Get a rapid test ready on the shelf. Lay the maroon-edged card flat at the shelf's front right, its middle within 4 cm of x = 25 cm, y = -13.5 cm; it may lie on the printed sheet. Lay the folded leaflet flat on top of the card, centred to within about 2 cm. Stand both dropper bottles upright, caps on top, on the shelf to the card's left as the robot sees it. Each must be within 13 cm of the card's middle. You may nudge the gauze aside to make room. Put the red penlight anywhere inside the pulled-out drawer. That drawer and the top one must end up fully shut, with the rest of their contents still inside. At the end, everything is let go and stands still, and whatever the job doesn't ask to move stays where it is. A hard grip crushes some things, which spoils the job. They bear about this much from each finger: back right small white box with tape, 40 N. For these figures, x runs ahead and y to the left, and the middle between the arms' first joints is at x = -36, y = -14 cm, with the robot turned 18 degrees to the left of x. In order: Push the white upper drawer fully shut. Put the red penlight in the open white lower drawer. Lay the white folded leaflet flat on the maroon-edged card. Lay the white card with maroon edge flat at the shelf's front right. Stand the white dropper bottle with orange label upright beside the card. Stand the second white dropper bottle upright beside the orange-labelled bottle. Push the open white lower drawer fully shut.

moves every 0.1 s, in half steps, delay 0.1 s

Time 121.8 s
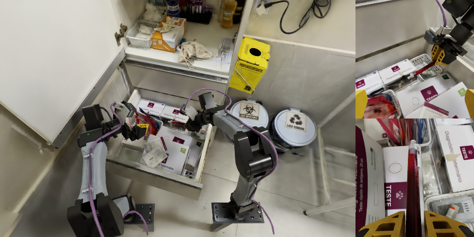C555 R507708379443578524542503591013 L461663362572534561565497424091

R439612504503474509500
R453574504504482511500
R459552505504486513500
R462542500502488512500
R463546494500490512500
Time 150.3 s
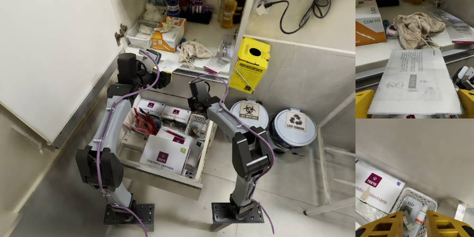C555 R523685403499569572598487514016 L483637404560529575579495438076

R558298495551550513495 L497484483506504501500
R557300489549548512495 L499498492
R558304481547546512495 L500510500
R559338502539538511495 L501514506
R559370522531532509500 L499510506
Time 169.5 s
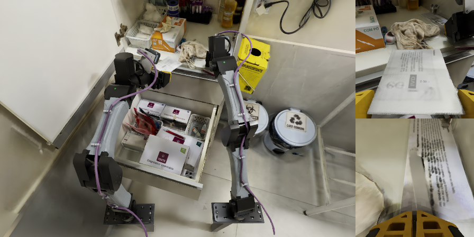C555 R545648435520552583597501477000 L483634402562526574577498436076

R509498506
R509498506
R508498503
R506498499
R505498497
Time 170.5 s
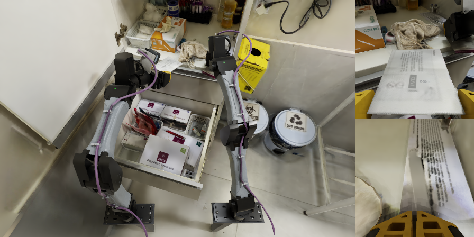C555 R546648436521550584597500476000 L483634402562526574577498436076

R503498496
R503498496
R502492498502500500500
R502488498
R502484500506502501500
R502478502506502501500
R495472505510500502500
R491468507512500502500
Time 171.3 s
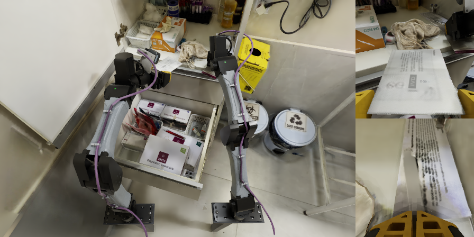C555 R547648436523551583597499474000 L483634402562526574577498436076

R489468506512498502500
R489468506512498502500
R487468506512498504500
R487468506512498504500
R487468506512498504500
R487468506512498504500
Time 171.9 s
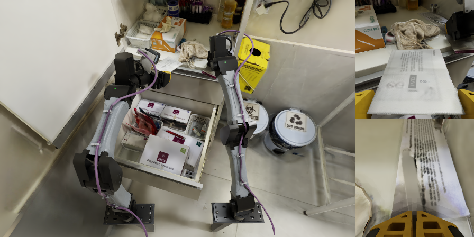C555 R548648436523551583596499474000 L483634402562526574577498436076

R487470506510498504500
R487476506510498502500
R487482506508498501500
R491486507506498501500
R493488505
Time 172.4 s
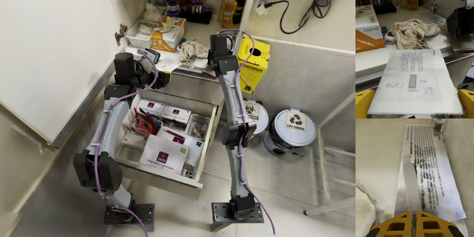C555 R548646436523548585596500474000 L483634402562526574577498436076

R495490505
R495494503
R494496501
R496500501
R496500499
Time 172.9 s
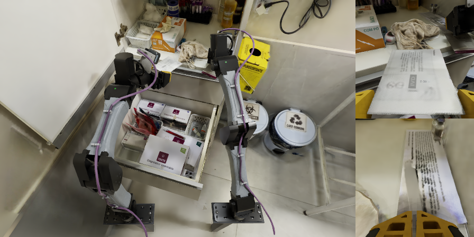C555 R548644437523546586596501474000 L483634402562526574577498436076

R496500499
R496500499
R496502499
R496500499
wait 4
R503500509502500498500
R506500515506500499500
R508498524509500497500
R511498528511500498500
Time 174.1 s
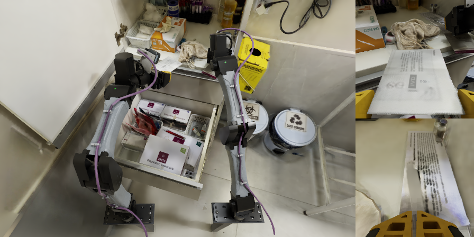C555 R547644437523545586597501474000 L483634402562526574577498436076

R513498529511500498500
R517496529511500498500
R514498523509500497500
R515502517
R516506511502502500500
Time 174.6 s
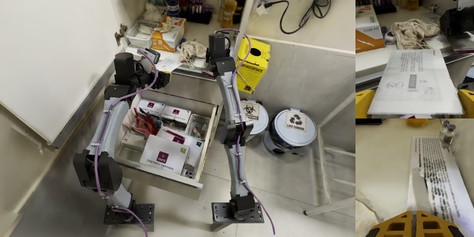C555 R546645442522541589597500476000 L483634402562526574577498436076

R517510507
R518520503494502501500
R520522503491502503500
R520526503491502503500
R520530503489502502500
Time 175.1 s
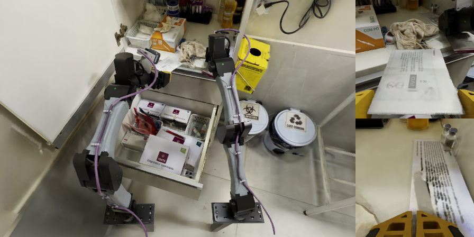C555 R546645443522539589597500476000 L483634402562526574577498436076

R521510497495502503500
R519510495493502503500
R521510493493502503500
R519510495493502503500
R519510493493502503500
R519510495493502503500
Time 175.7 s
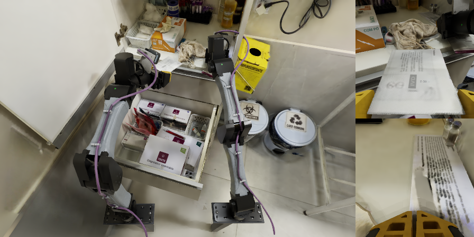C555 R546648444522540589597500476000 L483634402562526574577498436076

R519510493493502503500
R519510493493502503500
R517510493494504501500
R513510492494504501500
R510510491494504499500
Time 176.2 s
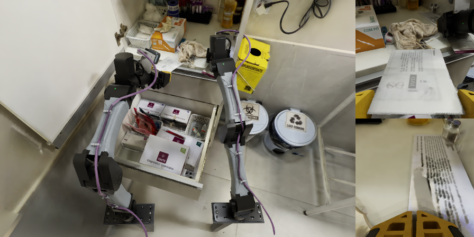C555 R547648444521541589597501477000 L483634402562526574577498436076

R507510493494502499500
R507510493494502499500
R507508493
R505506495
R505506495
R503506496
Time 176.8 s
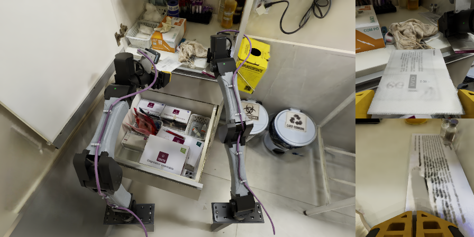C555 R548648444521541589597502476000 L483634402562526574577498436076

R503506496
R503506496
R500506498
R498506500
R495506505
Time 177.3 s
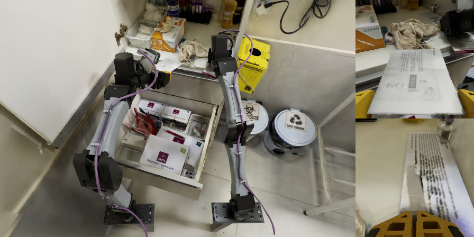C555 R549648443522543588597501476000 L483634402562526574577498436076

R495504505
R495504505
R495506505
R493506503
R494504499
R492504497
R490504498498500500500
R488504500
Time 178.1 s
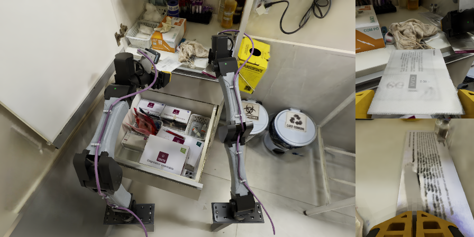C555 R549648442522544587597500475000 L483634402562526574577498436076

R486502498
R487502496
R485500493498498500500
R487502496
R486502500
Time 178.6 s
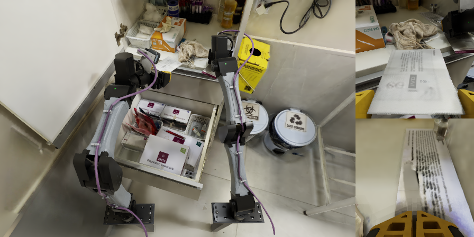C555 R549648441523544587597500474000 L483634402562526574577498436076

R486502502
R486502502
R486500502
R486502502
R490502500
R492500501
R492500501
